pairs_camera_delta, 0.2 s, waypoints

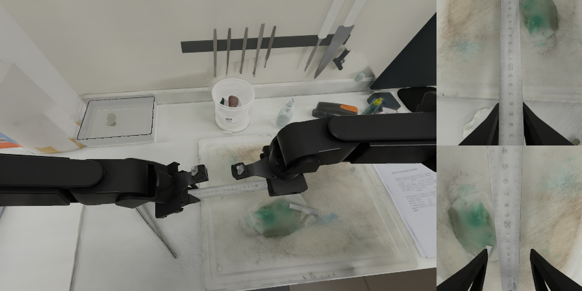R 131 87 464, -1 50 87, -11 -86 49, 49. L -56 118 463, 57 33 76, 17 85 -49, 25. Base. Camera 543, 1 -51 -86

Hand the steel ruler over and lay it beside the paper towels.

R: position x=-2 y=-2 z=-3 rotation rx=-0.6 ry=+0.9 rz=+2.4 grip=+1 | L: position x=-13 y=+2 z=+0 rotation rx=+0.3 ry=+0.3 rz=-0.3 grip=-25 | base forward=+0 left=+0 turn_left=+0.0
